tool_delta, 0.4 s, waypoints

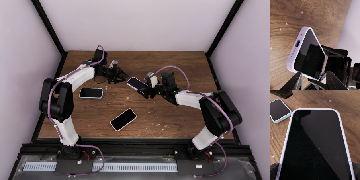R 53 735 494, -76 47 44, 59 22 78, 75. L -53 688 532, 82 56 14, 52 -82 24, 26. Camera 845, 0 84 54, 100 -1 0

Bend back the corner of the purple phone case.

R499500500501500500483 L501484520503499498499
